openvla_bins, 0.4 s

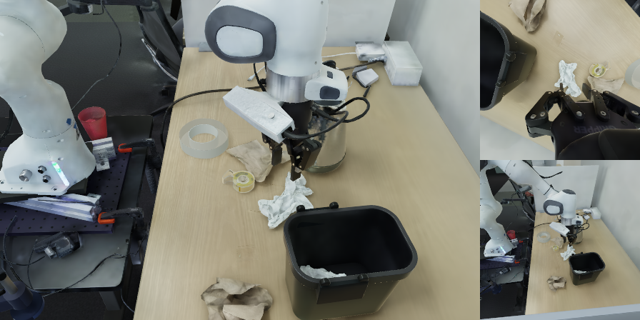R 89 15 753, 1 78 63, -60 -50 62, 52. Camera 656, 0 -72 -69

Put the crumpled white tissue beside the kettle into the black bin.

127 128 131 128 123 124 151
